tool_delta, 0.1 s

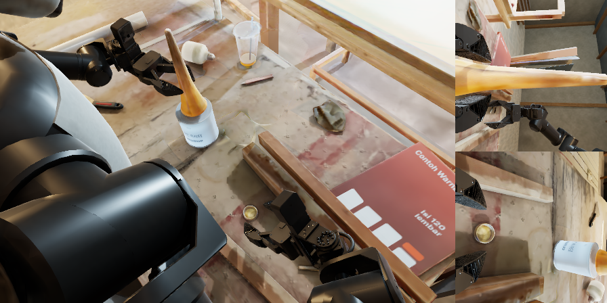R -23 710 272, -55 60 57, 72 0 69, 62. L -184 549 581, 80 1 -59, -59 1 -80, 44. Camera 769, -11 83 55, 99 13 0

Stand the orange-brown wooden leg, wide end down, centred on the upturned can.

R500500500500500500501 L489502500500500499456
